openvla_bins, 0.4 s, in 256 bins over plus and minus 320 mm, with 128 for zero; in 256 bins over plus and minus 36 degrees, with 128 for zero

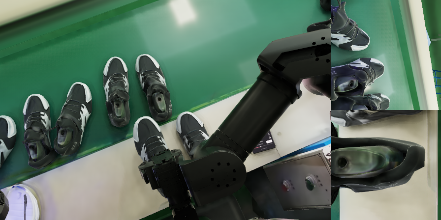R -15 133 803, -11 -3 99, -92 37 -10, 62. L -447 196 753, -2 -67 74, 100 -2 1, 94. Camera 943, 0 -25 -97

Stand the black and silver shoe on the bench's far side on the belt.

136 98 112 128 128 128 56 128 128 128 128 128 128 255
